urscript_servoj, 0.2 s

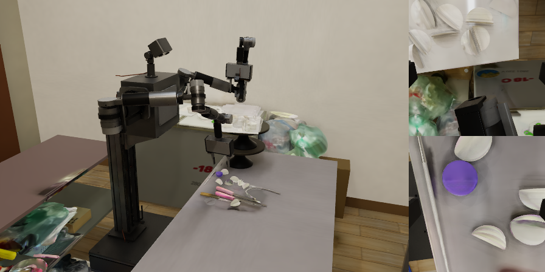R joints 3 112 -25 -69 101 56 6, 354 118 90, 4 20 -98, 99 -13 1, 82. L joints -157 -63 113 -110 93 -150 -159, 354 432 441, -4 1 -100, -100 2 4, 82. Camera 910 -1675 941, -32 88 -34, 94 34 0
servoj([0.0541, 1.9535, -0.4317, -1.1993, 1.7587, 0.9693, 0.1053]) # right
rq_move(0) # right
servoj([-2.7442, -1.1047, 1.9685, -1.9237, 1.6237, -2.6205, -2.7671]) # left
rq_move(0) # left

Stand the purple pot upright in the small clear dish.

servoj([0.0378, 1.9755, -0.4397, -1.1834, 1.7612, 0.9623, 0.1160]) # right
